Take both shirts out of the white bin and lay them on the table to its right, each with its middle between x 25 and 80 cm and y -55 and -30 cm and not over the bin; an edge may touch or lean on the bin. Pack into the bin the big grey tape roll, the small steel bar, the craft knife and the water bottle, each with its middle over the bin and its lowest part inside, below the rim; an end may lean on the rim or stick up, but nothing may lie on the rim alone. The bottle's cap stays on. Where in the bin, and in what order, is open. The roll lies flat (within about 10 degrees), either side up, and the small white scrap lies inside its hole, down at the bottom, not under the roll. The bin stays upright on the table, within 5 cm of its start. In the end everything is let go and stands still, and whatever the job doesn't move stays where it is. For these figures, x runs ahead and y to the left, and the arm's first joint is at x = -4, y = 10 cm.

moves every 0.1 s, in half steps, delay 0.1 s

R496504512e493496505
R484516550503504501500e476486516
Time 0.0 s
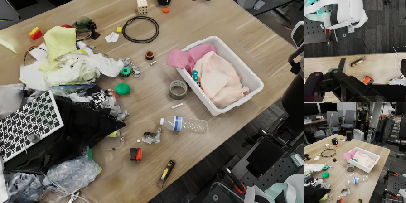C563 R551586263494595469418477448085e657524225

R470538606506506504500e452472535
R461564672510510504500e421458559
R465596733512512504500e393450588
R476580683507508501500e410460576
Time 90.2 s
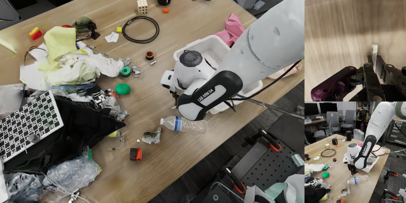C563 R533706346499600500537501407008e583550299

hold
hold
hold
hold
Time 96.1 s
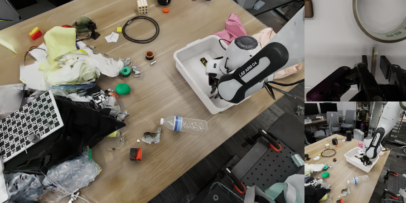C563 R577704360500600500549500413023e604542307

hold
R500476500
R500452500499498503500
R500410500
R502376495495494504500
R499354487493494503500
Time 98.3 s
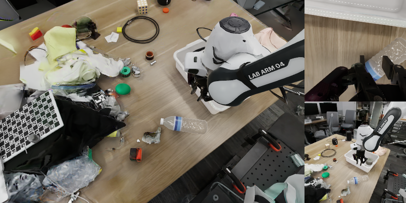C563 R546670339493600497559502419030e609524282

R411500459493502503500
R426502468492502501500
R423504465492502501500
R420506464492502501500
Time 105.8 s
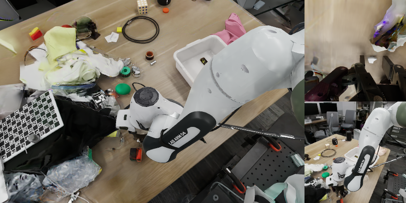C563 R488706304487599489565500424029e571557292

R502500499500500500474
R504496498500500500483
R504496498500500500486
R504496498500500500487
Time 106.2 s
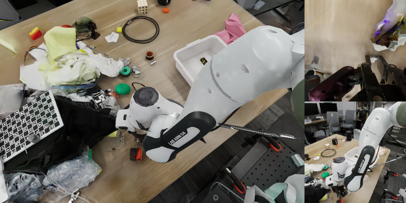C563 R488706304487599489565500424014e571557292

R506496498500500500487
R506496498
R506496498
R506496498
R506496498
R506496498
R506496498
R506496498
R506496498
R506496498
R506496498
R504496500
R503496501
R501496502
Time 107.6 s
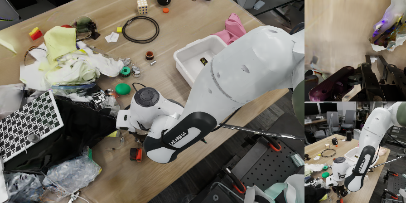C563 R489706304487599489565500424014e572557291

R499496503
hold
hold
hold
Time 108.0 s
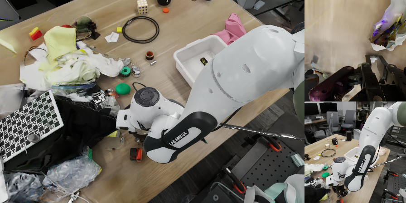C563 R488705304487599489565500424014e572556291

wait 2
R503478503499508498490
R507456506498514496490
R519416514498526496490
R532384519498536494490
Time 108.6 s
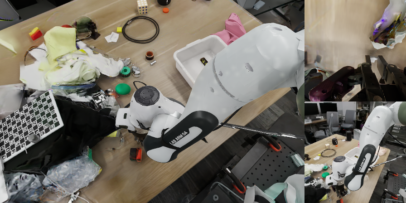C563 R488702305486599490562501422014e573554291

R555366527497544493490
R573358535496548491490
R596372543496548491490
R611388549497550493490
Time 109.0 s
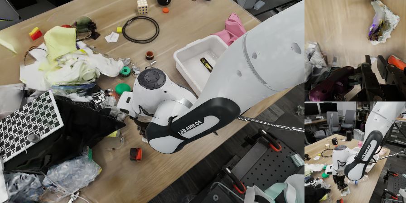C563 R493685311487599493544499410014e581542286

R611418547497544493490
R604442541496540495490
R593458535496536495490
R564474519497526497490
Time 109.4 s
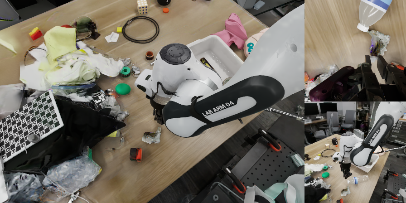C563 R509672320489599496523499403014e593531282

R560480520495524498490
R562484524495526498490
R571486535495530498490
R555486529497522497490
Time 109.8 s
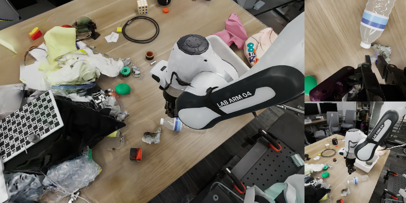C563 R519670326490599497509498400014e598527280

R558488530497524497490
R560490529495526498490
R569492536495530498490
R553492528496522500490
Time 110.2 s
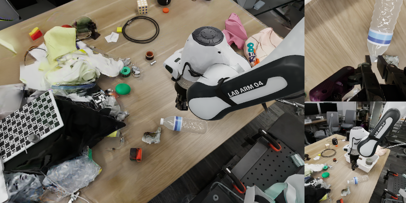C563 R529669332492600498496498400014e602526280

R554492532497524499490
R557492533497526499490
R565492538497530499490
R549492529498522501490
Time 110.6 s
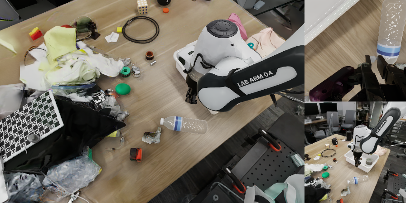C563 R540669338493600499483498401014e605524280

R553492534498522501490
R556492535498526501490
R563494543497530499490
R549494534498522501490
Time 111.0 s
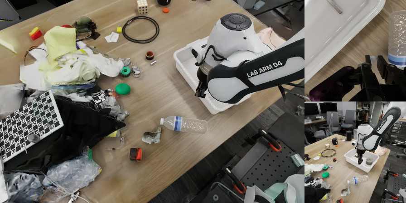C563 R550669344494600500471498404014e608523280

R551494535498522501490
R555494538497526499490
R564494545497530499490
R549494536497522499490
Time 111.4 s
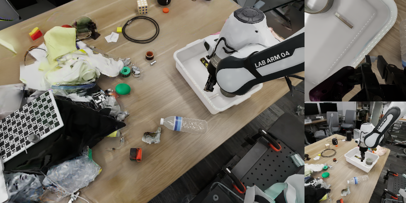C563 R560669350495600501459499409014e610523281

R552494537497522499490
R555494538497524499490
R564492545497528499490
R549492536497522499490
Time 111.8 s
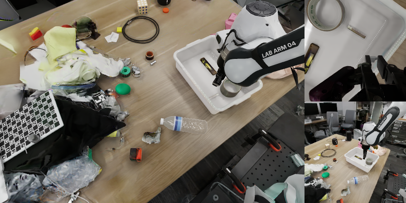C563 R569669356497600501447499415014e612523282

R553492539497522499490
R555492544497524499490
R563494552497528499490
R547494545497522499490
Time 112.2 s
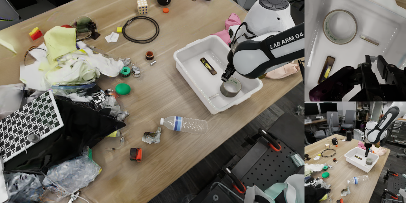C563 R580669361498600501437500422014e614523283

R549496549497522499490
R550500553497524497490
R541504548497522497490
R539524547497518497490
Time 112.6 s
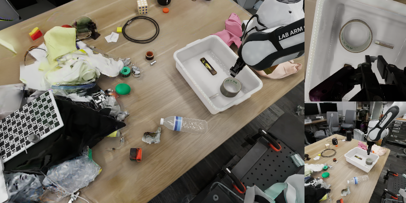C563 R589668366499600502428500431014e616523285

R533544543497514499490
R518574534497508499490
R508596529
R496592528
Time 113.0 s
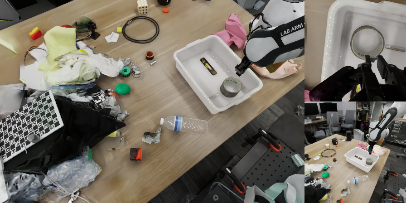C563 R596672368500600501423501437014e616525288

R488594524
R485590526
R486580528
R487570527
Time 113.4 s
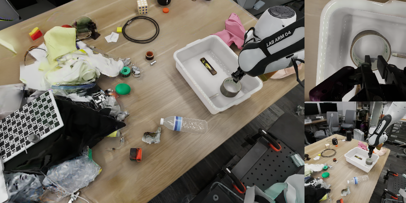C563 R597684367501600500421501438014e612530296

R488564529
R487560527502496504490
R487560527502496504490
R487560525502496504490
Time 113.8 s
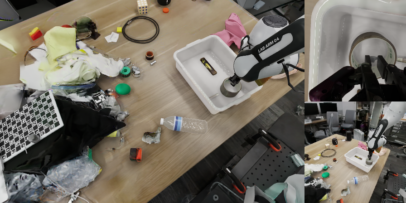C563 R597692367502600500421501438014e610535301

R487550525502496504490
R488546524502494504490
R488542524502494504490
R488540524502496504490
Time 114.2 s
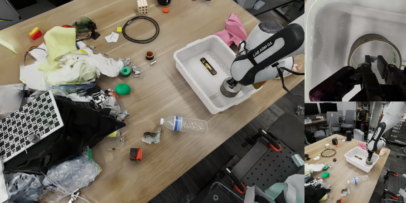C563 R597697367502600500422501438014e609538305

R488534524
R488528518
R490522513502496504490
R490518508502496504490
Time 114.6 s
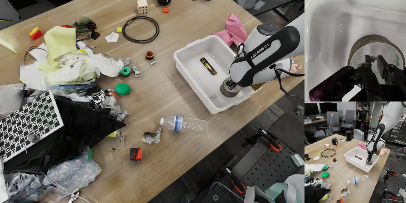C563 R597699367502600500422501438014e608540306

R493516505502496504490
R493516505502496504490
R494516502502496504490
R495514504502496504514
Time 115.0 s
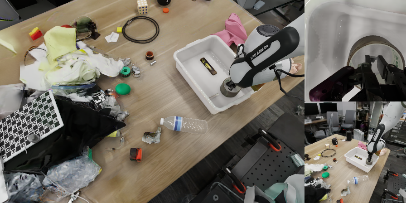C563 R597700367502600500422501438014e608540306

R493514505502496504508
R492512508502496504508
R492512508502496504500
R493512509502496504500
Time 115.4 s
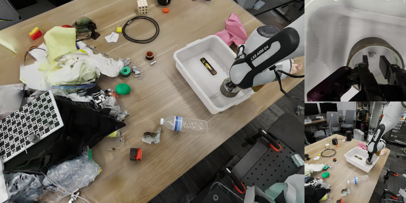C563 R597700366502600500422501438021e608540306

R493512509502496504500
R494512507
R497510508
R497508508
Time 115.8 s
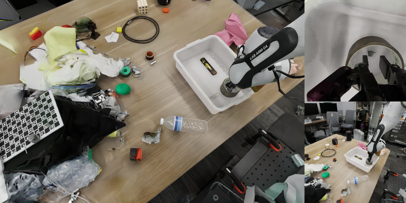C563 R597701367501600501422501437021e608540307

R497504508
R497502508
R496500506
hold
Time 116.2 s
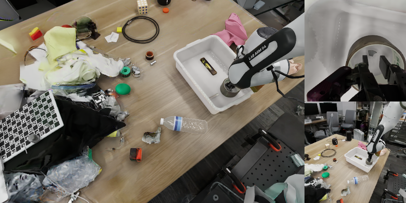C563 R596701367500600501423501436021e608541308

hold
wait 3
R502478495
R503456492
R503418486
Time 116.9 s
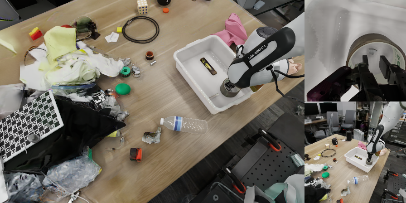C563 R596701368500600501423501436021e608541307

R504380479
R500350463
R494332448
R495370446
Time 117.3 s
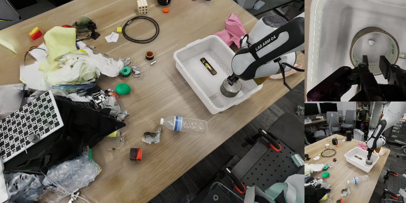C563 R595689369499600501423500436021e611534300

R486376434
R477382425
R458384415498494496540
R440382408499486498540
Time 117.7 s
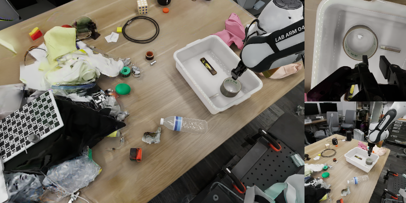C563 R591672364499600501424500435023e616524286

R433402407499480498540
R435424410499478498540
R441444414501478497540
R443464420500478496534
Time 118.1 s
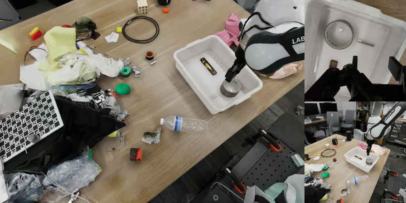C563 R579658355498600500432499427055e620518274

R443476424500478496525
R440482428500478496517
R438488428500478496508
R437492431502478495500
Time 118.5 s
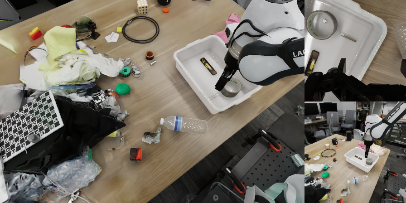C563 R567655345498600500442498419085e621517269

R437494431502478495500
R436502434502478495500
R437508437502478495500
R437516442502478495500
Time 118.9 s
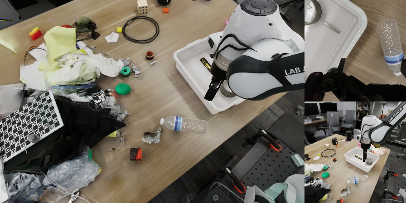C563 R555655336498600500453499412085e618517268

R437530448502478495500
R435542453503476497500
R436548461504478498500
R444564469504476498500
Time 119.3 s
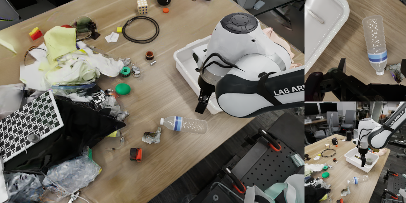C563 R546658327499600499464498407085e614518268

R451576477504474498500
R463570485503478497500
R475578493503476497500
R482578499504476498500
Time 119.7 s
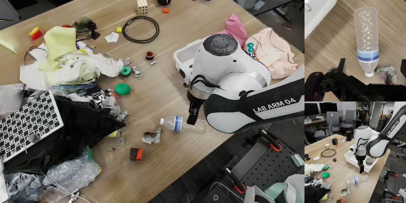C563 R539668322499600498474498403085e607521273

R487576501504478498500
R492566501504482498500
R496554502504486498500
R498544501504490500500
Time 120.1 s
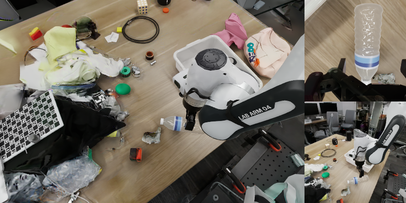C563 R538678321499600498483498402085e600526278

R501534502504494500500
R503528501504496500500
R503524503504496498500
R505522502504496498500
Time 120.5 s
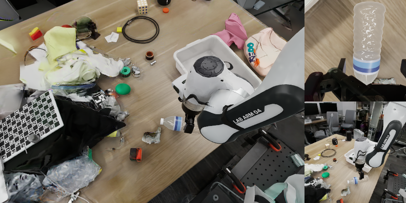C563 R538684320499600498485498401085e597528281

R504520505504496498500
R504520505506496500500
R504516505506496500500
R504512505
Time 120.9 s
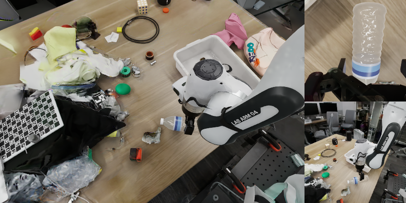C563 R538686320499600498486498401085e595530282

R502506504
R502502504
hold
hold
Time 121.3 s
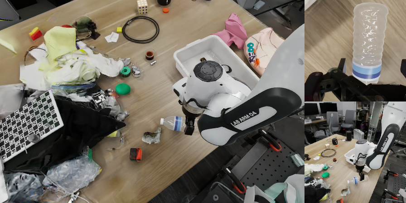C563 R539688320499600498486498401085e594530283

hold
hold
hold
hold
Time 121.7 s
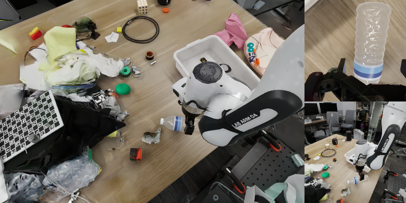C563 R538687320500600500487500401085e594530282

hold
hold
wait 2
R504524498500502500500
R504542500500504500500
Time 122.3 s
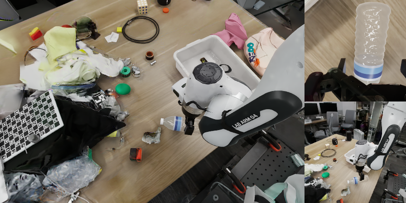C563 R539688320500600501487501401085e593531283

R504544500
R503548501
R499544503
R495538504500502500500
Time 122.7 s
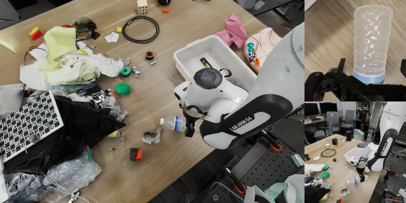C563 R540694320500600500485500401085e591534285

R492532508
R490526508
R489524509
R489522509
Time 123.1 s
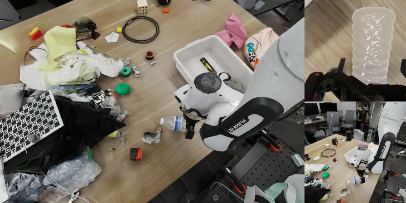C563 R541698319499600500484500401085e588536287

R489520509
R490518508
R490518508
R490514508
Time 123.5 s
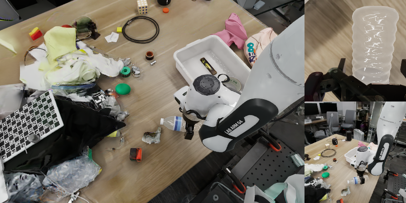C563 R541701319499600500484500401085e586538288

R490510508
R489506509
R490504508
R492502506500500500460
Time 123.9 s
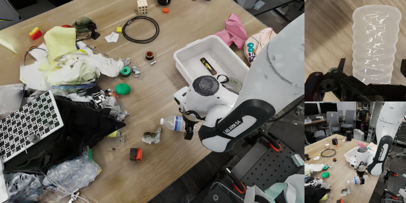C563 R540702320499600500484500401085e585539288

R495502504499502498460
R498502501499502498460
R502500499499500498460
R503500497499500498460
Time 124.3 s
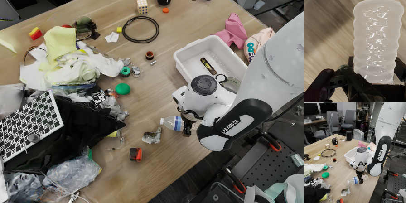C563 R539702321499600501484501401062e585540289

R503500497499500498460
R505500496499500498460
R505500496497500499460
R505500496
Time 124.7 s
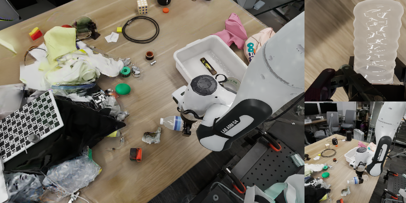C563 R539702321499600501484501401060e585540289

R505500496
R505500496
R505500496
R505500496
R505500496
R505500496
R505500496
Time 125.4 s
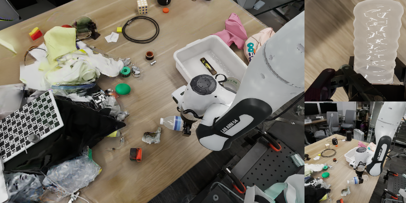C563 R539702321499600500483500401060e585540289

R503500497
R503500497
R504500498
R504500498
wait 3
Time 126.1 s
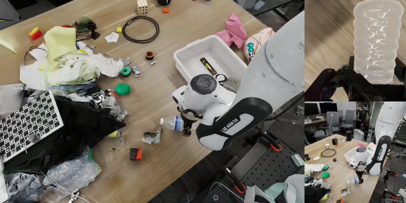C563 R539702321499600500483500401060e585540289

hold
hold
hold
R505478496500506500490
R508456494500512500490
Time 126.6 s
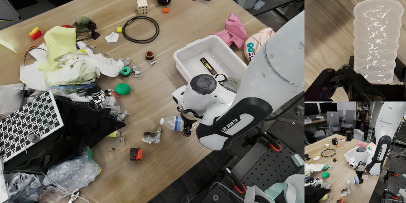C563 R539702321500600500484500401060e586539289

R513416490500524500490
R510378492503534501490
R510348504506540504490
R512332512506542504490
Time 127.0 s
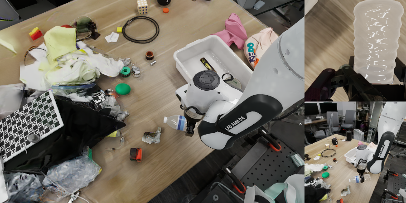C563 R543695319502600498475498403060e590534285

R518346534507542506490
R524364553507540506490
R528400573507538506490
R527428586504538505490
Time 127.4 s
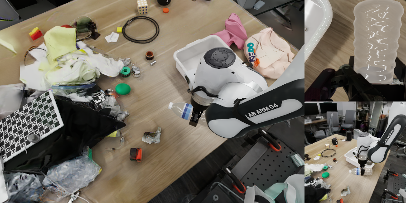C563 R546676323502600498458499409060e603524277

R522450588504536505490
R514466596503534503490
R504474604505534502490
R500480610505534502490
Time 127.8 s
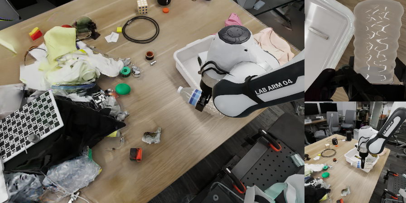C563 R553670334501600498445499417060e608522276

R491486588505526502490
R490494591505526502490
R493496598505528502490
R497496612505532502490
